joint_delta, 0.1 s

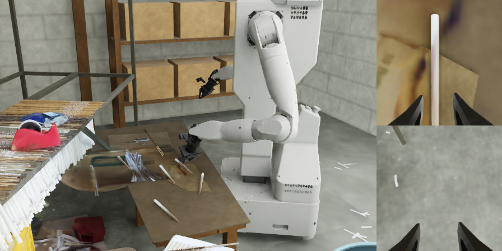R joints 33 -47 -23 82 -59 -34 -4, 363 -755 135, 52 -27 -81, -46 -89 0, 41. L joints -17 32 -23 -104 -9 38 34, 356 144 50, 28 -41 -87, -82 -57 0, 32. Torso joints -537. Base. Camera 121 1944 900, 12 -93 -34, -99 -12 0

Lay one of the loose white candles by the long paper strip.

R500500500500500500500502 L500500501502500499500500 B500500500
